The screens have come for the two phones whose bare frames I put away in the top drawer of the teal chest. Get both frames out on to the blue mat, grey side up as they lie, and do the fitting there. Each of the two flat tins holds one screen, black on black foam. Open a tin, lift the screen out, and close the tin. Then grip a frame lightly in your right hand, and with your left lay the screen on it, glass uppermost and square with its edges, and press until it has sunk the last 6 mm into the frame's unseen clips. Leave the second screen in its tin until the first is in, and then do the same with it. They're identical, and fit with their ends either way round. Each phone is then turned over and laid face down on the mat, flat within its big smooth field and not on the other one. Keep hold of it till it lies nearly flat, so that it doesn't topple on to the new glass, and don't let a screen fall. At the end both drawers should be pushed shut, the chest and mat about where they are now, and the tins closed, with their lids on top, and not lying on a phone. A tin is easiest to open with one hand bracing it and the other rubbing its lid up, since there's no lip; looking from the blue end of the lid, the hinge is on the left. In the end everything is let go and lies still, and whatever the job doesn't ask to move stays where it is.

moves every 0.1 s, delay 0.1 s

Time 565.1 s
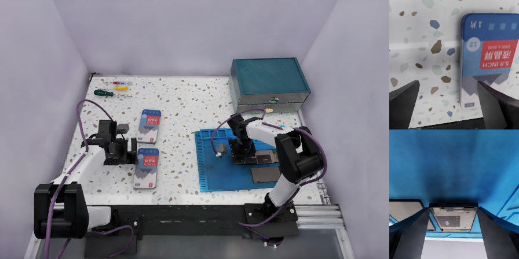C559 R561736354509600495493505600069 L428726344514593535599485500080

R486503506501498508490
R489502504501499505490
R493501501500499503490
R497500500
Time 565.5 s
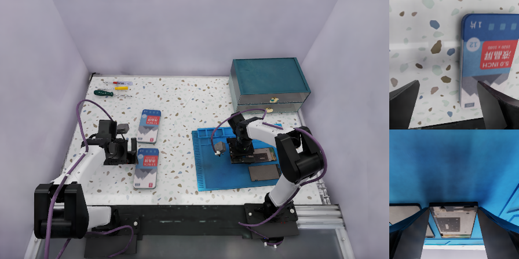C559 R558737356501600497491503600069 L428726344514593535599485500080

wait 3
R501501497
R501503495
R501503493
R502503491
R503503488
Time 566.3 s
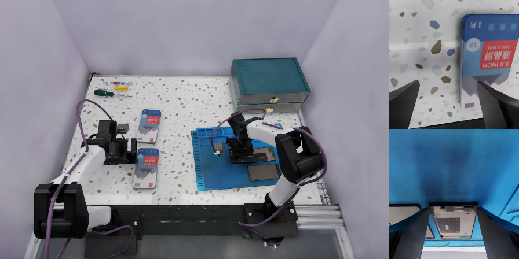C559 R557737356501600497490503599069 L428726344514593535599485500080

R503503486
R504503484
R504504482497501499490
R505504482496502498490
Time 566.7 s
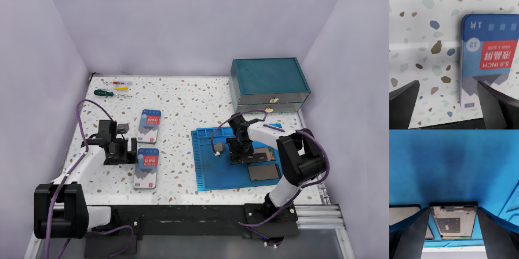C559 R557737356500600501490499599069 L428726344514593535599485500080

R505504483495502498490
R505504483495502498490
R505504483495502498490
R505504483495502498490
R505504483495502498490
R505504483495502498490
R505504483495502498490
R505503481495502498490
R506503480495502498490
R506502478495502498490
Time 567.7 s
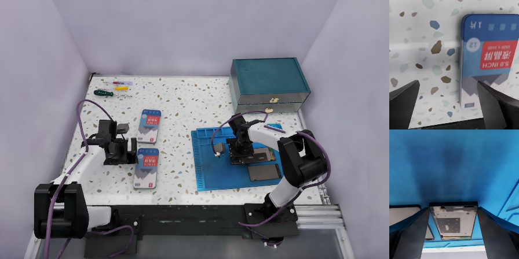C559 R557737356500600502489498599069 L428726344514593535599485500080

R507501477494502498490
R507502478494502497490
R508502478493502497490
R509502479493503497490
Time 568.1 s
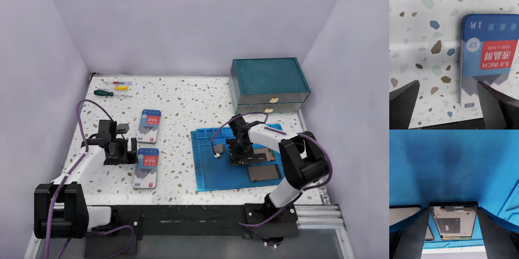C559 R557737355499600502488498599069 L428726344514593535599485500080

R509502480494503497490
R509502480494503497490
R509502480493503497490
R508502481493503497490
R508502482494503497490
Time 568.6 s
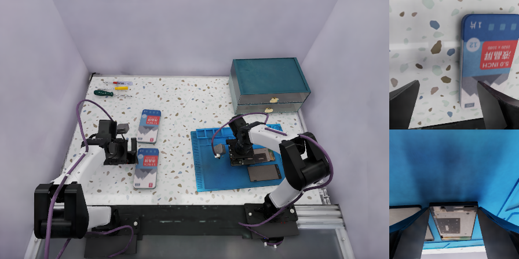C559 R556737355498600503488497599069 L428726344514593535599485500080

R508502483494503497490
R508502484494503497490
R508502487495503496490
R507501492496502497490
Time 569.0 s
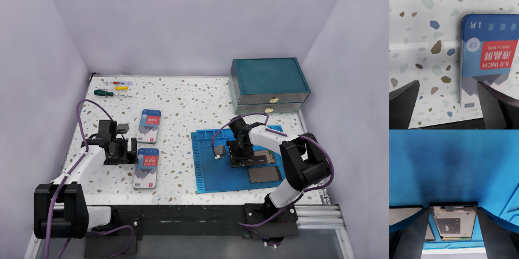C559 R557737351498600499490501599069 L428726344514593535599485500080

R506500496498501497490
R506500499499500497490
R506500501500500497490
R506500502501500497490
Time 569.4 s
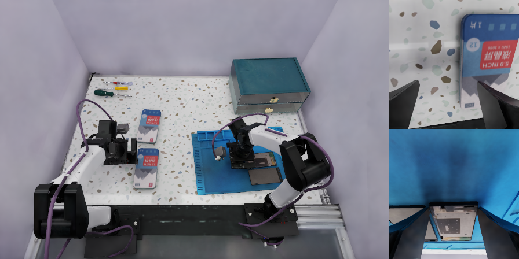C559 R557737350498600497490503599069 L428726344514593535599485500080

R505500502501500497490
R505500502501500497490
R505500502501500497490
R505500502501500497490
R505500502501500497490
R504500502
R504500502
R504500502
R503500502
R502500502
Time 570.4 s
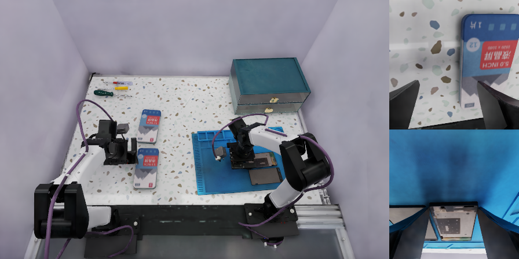C559 R558737350499600497491503599069 L428726344514593535599485500080

R501500502
R501500502
R501500502
R501500502
R499497507502500500490
R497494512503501501490
R496491516505501502490
R494488521506501503490
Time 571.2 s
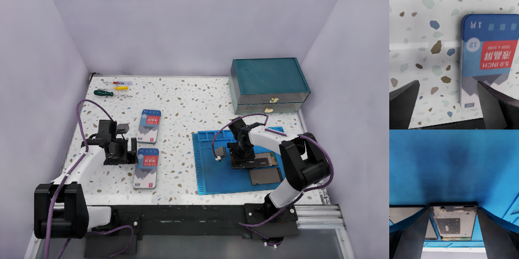C559 R558737350501600496491504599069 L428726344514593535599485500080

R494489522506501503490
R494490523505502502490
R492492521504501503490
R492494518503501503490
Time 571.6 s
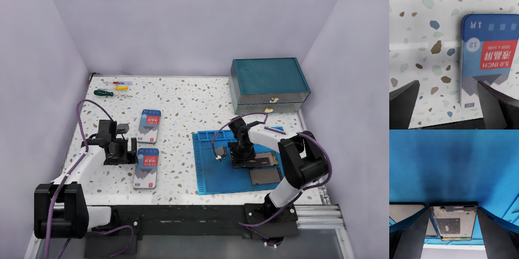C559 R559737350504600494492507599069 L428726344514593535599485500080

R493496515503501503490
R493496516504501504490
R493496516505501504490
R492496517506501504490
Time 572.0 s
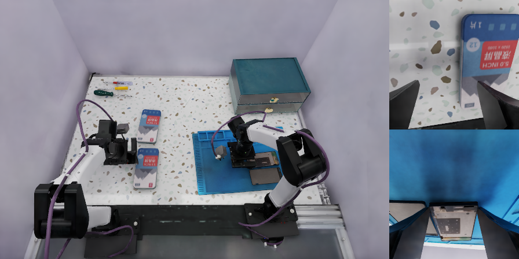C559 R559737350504600492492508599069 L428726344514593535599485500080

R492496517506501504490
R492496516506501504490
R492496517506501504490
R493496515505501504490
R493496514505501504490
R493496513505500504490
R494497509504500503490
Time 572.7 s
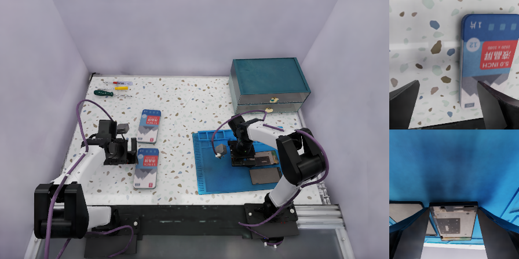C559 R559737353503600495493505600069 L428726344514593535599485500080

R496497504
R497498500
R498498499
R498498498
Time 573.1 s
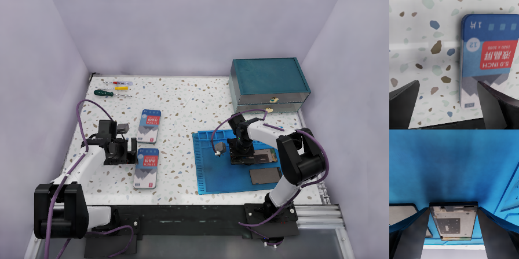C559 R558737354502600497493503600069 L428726344514593535599485500080

R499498498
R499498498
R500498498
R500498498
R500499498
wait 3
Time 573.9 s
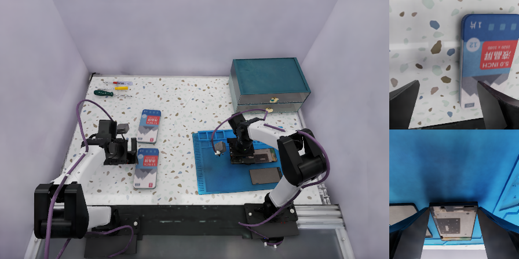C559 R558736354501600497494503600069 L428726344514593535599485500080

R501502499
R501503499499500499490
R501504499
R501506498498500499490
R501506499
R501505498
R501505497
R501505498
R501506498
R501505498
R501503499
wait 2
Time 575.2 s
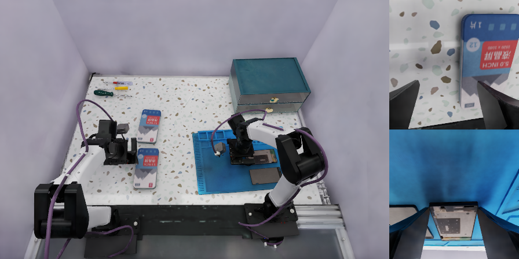C559 R558737354502600496494505600069 L428726344514593535599485500080

hold
R502500495498499499515
R504500491495499498515
R504490491496499498513
R503481492496499499500
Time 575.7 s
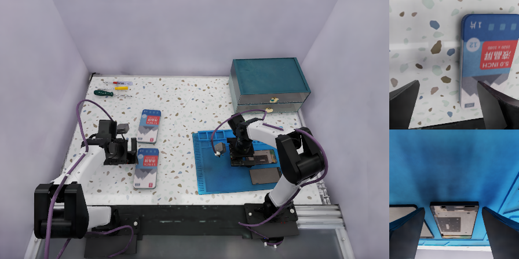C559 R559737353503600493494507600083 L428726344514593535599485500080

R499471498499496502500
R495465502502494506500
R506470489502492509500
R518477474501491512500
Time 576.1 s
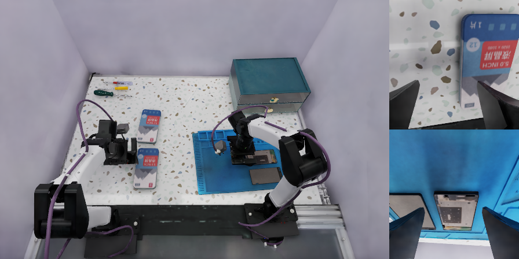C559 R557730353500600494491505599083 L428726344514593535599485500080

R531488459498491513500
R537496448496490513500
R536502454498493512500
R534504463502497511500
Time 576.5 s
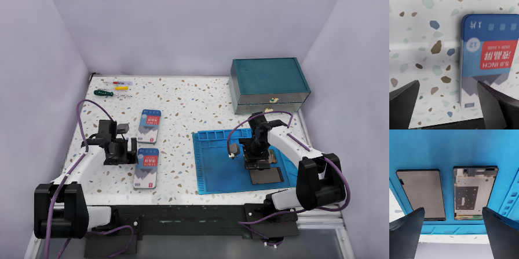C559 R570725343488599496490503599083 L428726344514593535599485500080

R524512473502498509500
R513519479500497506500
R502523484498495504500
R496523488497494504500
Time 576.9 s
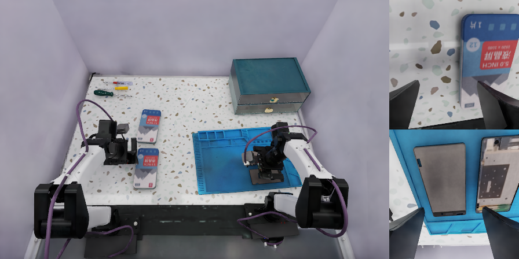C559 R577729335483598497494502600083 L428726344514593535599485500080

R496518494499496503500
R497515496499496503500
R497510497500497502500
R498508497500497502500
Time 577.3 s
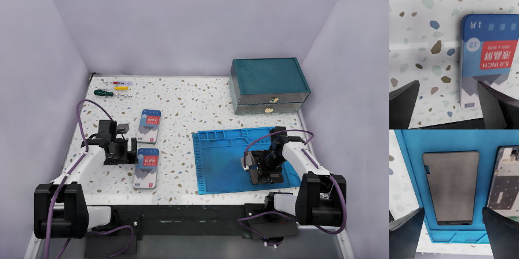C559 R577732334481598494492504600083 L428726344514593535599485500080

R497506496
R497506496
R497506495
R497506495
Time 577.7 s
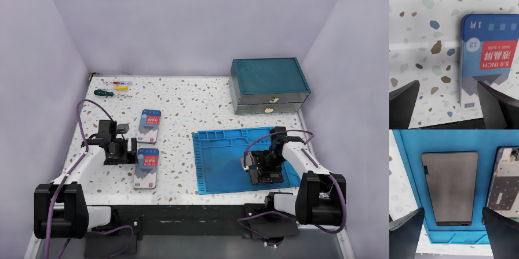C559 R577732334481598495491504600083 L428726344514593535599485500080

R498504496
R499502499
hold
hold
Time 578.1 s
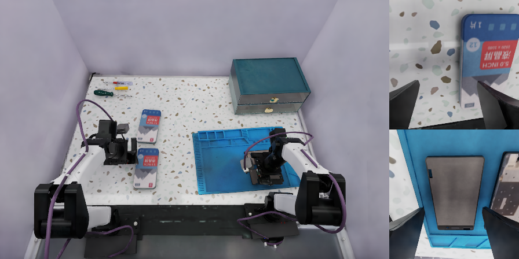C559 R576734333480598494489504599083 L428726344514593535599485500080

hold
hold
R500502502501501500500
R500504504502500500500
R500505505
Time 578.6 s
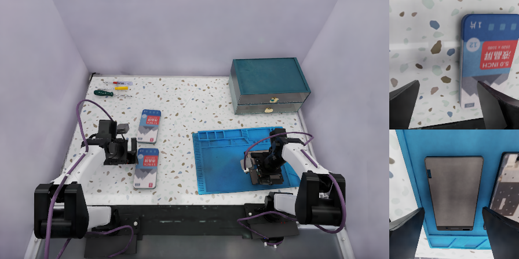C559 R576734333480598494489503599083 L428726344514593535599485500080

R500506504
R500507504
R500509500
R500509498498500500500
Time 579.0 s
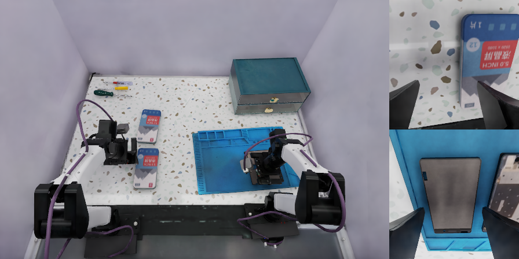C559 R576736334480598496489502599083 L428726344514593535599485500080

R500506498
R500504500
hold
hold
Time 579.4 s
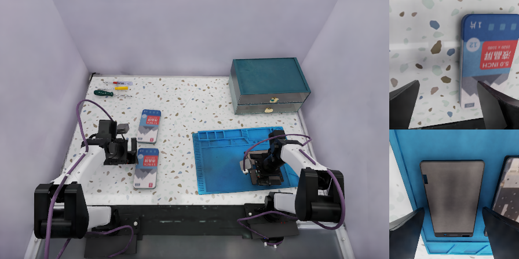C559 R576737334480598495489503599083 L428726344514593535599485500080

hold
hold
hold
hold
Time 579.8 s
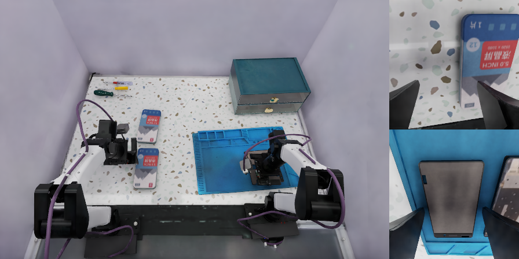C559 R576738334480598494489503599083 L428726344514593535599485500080

hold
hold
R500500499500500500472
R500500499500500500472
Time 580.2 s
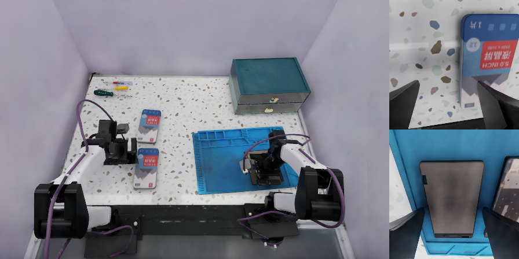C559 R576738334480598494489503599075 L428726344514593535599485500080

R500500499500500500480
R500500499500500500486
R500500499500500500486
R500500499500500500486
R500499492496500500490
R499499484493500500490
R499488485493503500490
R499477485493505500490
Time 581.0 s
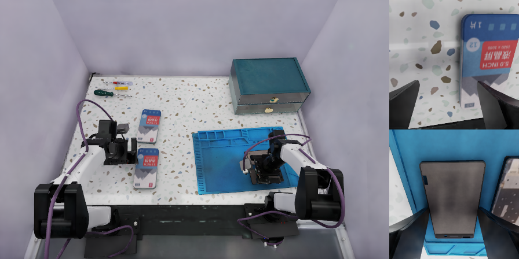C559 R576738333480598494489504599069 L428726344514593535599485500080

R494463499498512500490
R489452522506518499490
R467460531507518499490
R447475527504515500490
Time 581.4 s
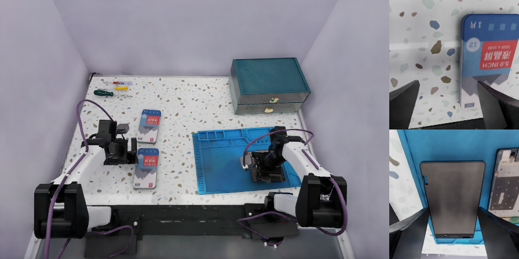C559 R573727336480598498498501600069 L428726344514593535599485500080

R435489520500513500490
R433494522499516500490
R434492530502518500490
R432490535505519500490
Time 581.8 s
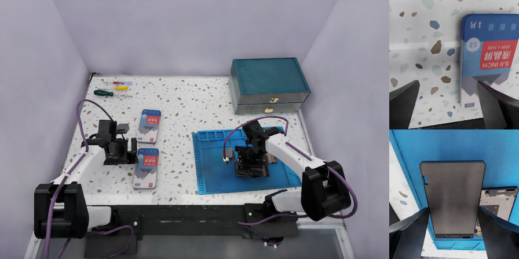C559 R553727338481598492501509600069 L428726344514593535599485500080

R428491539508516501490
R424492542509512503490
R441502536509510503490
R458511528508508503490
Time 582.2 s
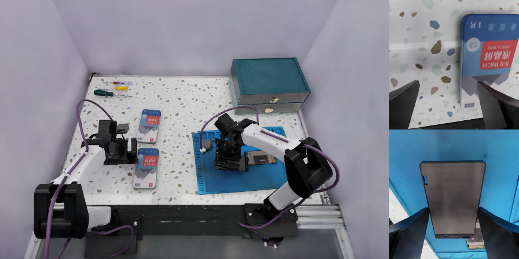C559 R532727346481598495508507599069 L428726344514593535599485500080

R480517517506507501490
R489518513505505500490
R493516510505504500490
R495515508505503500490
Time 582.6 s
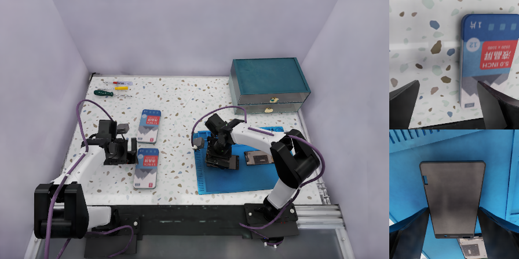C559 R529733348481598496512506599069 L428726344514593535599485500080

R496512507504502500490
R496511506504502500490
R496508506503501500490
R496504507504501500490
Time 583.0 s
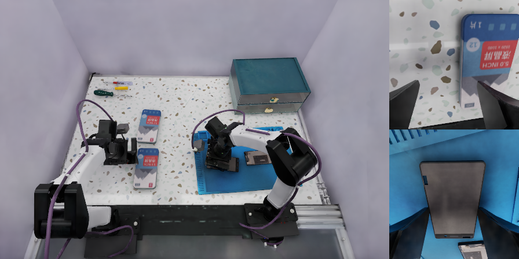C559 R530737347481598496513506599070 L428726344514593535599485500080

R495502507504501500490
R495501507504501500490
R495501507504501500490
R495502507503501500490
R495501507503501500490
R496501506503501500490
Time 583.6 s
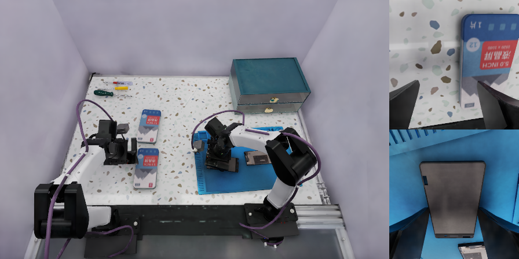C559 R529737348482598497513505599069 L428726344514593535599485500080

R497500505
R497500505
R498500503
R499500502
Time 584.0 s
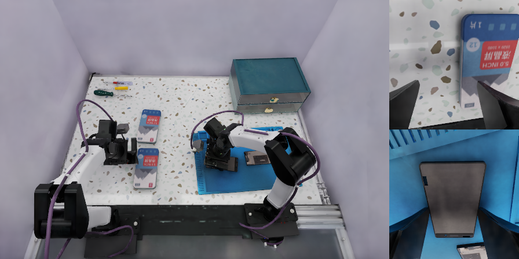C559 R529738349482598500514503599069 L428726344514593535599485500080

hold
hold
hold
R501500499499500500517 L500500500500500500460
R502500497498499499517 L500500500500500500460
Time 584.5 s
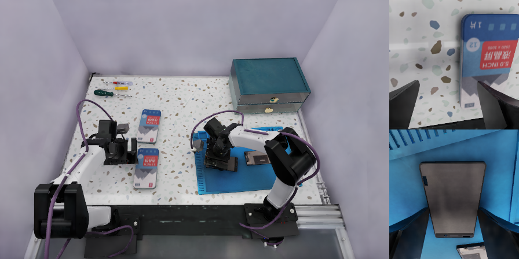C559 R529738349482598500514503599070 L428726344514593535599485500068

R508497490496499498515 L500500500500500500460
R514494483494499496500 L500500500500500500466
R512483483494499497500 L500500500500500500471
R509471483493499499500 L500500500500500500486
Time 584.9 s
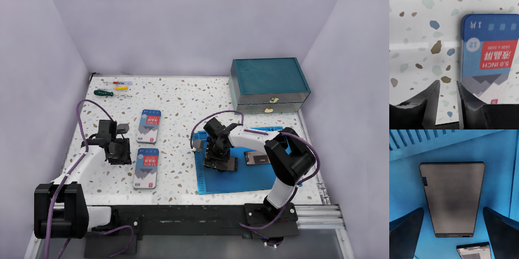C559 R529738349482598499514503599085 L428726344514593535599485500005

R487456496498499509500
R460442514505499520500 L500500501
R439447518508498531500 L500501501
R430459510507497537500
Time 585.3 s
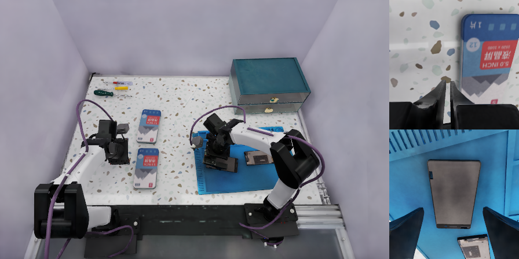C559 R522727351472596502513502599085 L428726344514593535599485500004

R426472501505496541500 L500502500
R422475499505495543500
R421473499506495545500
R418467502507495547500 L500502500
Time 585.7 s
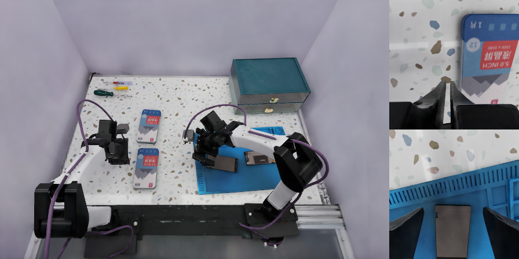C559 R504725351442582504510502599085 L428726344514593535599485500004

R418463502508494549500 L500503500
R419461501508494549500 L500503499
R428475496505494543500 L500504498
R436486492503494538500 L500503499
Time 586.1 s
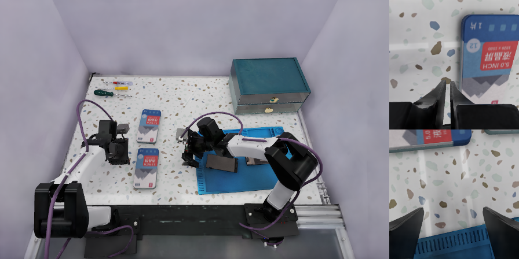C559 R483724351416554506507500600085 L428727344514593535599485500004

R446497491502494529500 L500503499
R453502492501495522500 L500503499
R463499495502496516500 L500503499
R469494498503497512500 L500503498
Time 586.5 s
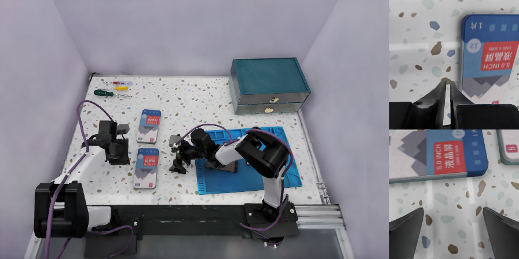C559 R471734347408540501504505600085 L428727344514593535599485500004

R475487503504498510500 L500503498
R480487505503498508500 L500503498
R486489504503499506500 L500503498
R489490504502499505500 L500502499
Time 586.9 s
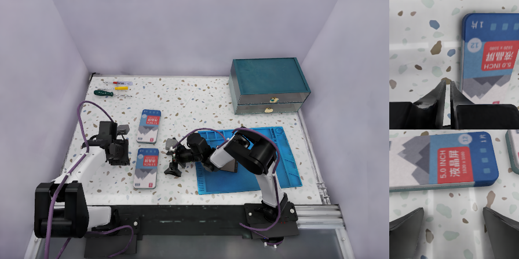C559 R466735347406535501502503600085 L428728344514593535599485500004

R491490502502499504500
R492490502501499503500
R493490501501499503500
R493490501
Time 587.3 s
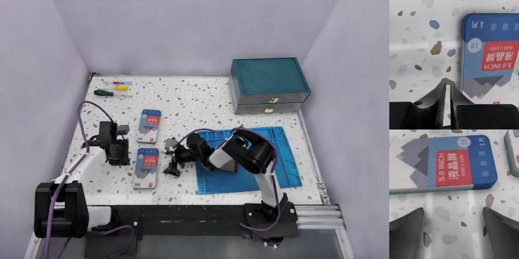C559 R466735347406534501502503600085 L428728344514593535599485500004

R493490501
R493490501
R494490501
R495491501
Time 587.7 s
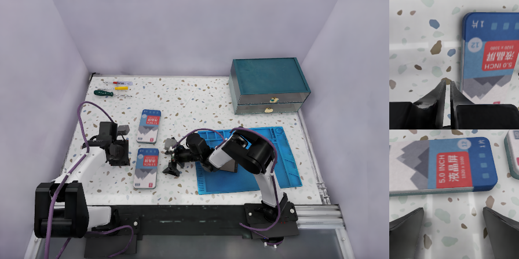C559 R465734347406533501502502600085 L428728343514593535599485500004

R498494501
R499495500
R499496500
R499496500
R499496500
R499496500
R500496500
R500497501
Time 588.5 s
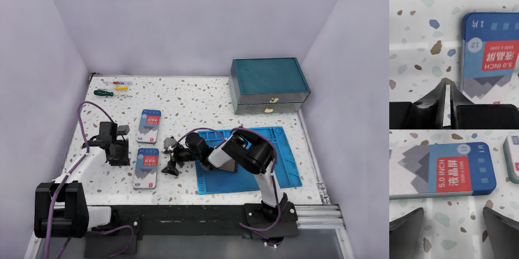C559 R464733347405532500501502600085 L428728343514593535599485500004

R500497501
R500497501
R500497501
R500497501
R500497501
R500498501
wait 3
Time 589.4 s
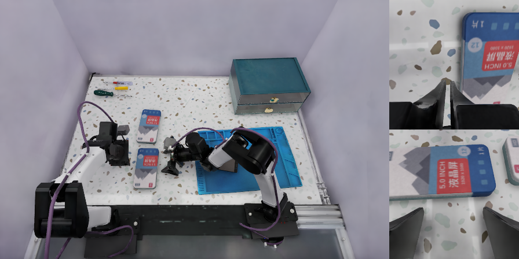C559 R464733347405532500501502600085 L428728343514593535599485500004

hold
R496501493500499499460 L504509500
R492501486500499499460 L508517500
R492501486500499499460 L508518500
R491502484500499499460 L506515502
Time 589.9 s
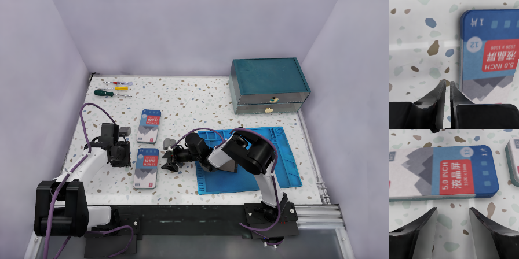C559 R463733344405532498499502600042 L430733342515593533599485497004

R492502487500500499465 L503510506502497500500
R493502490500501499482 L503508507503496500500
R494502492 L502507505502496500500
R496501495 L503506504501497500500
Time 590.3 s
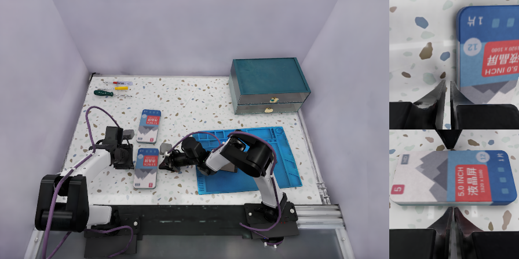C559 R460733340405532496496502600004 L432736342516593534599484497004

R497501499 L504505505501497501500
R498501501 L504505504501497501500
R498501501 L505504503501496501500
L505503503501496501500
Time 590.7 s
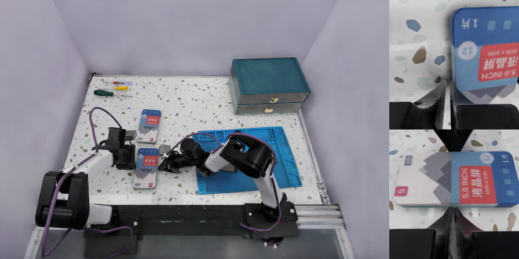C559 R460733339406533496497502600004 L434737342516593534599484496004

L504501503501496501500
L503501503500496501500
L503500502500496500500
L503500502500497499500
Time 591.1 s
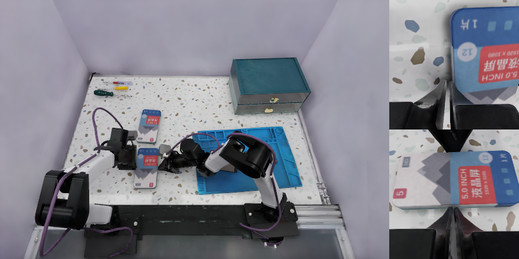C559 R460733340406533498499502600004 L434738343513593534599487497004

L503499502500497498500
L504499502500497498500
L504499502
L504499502
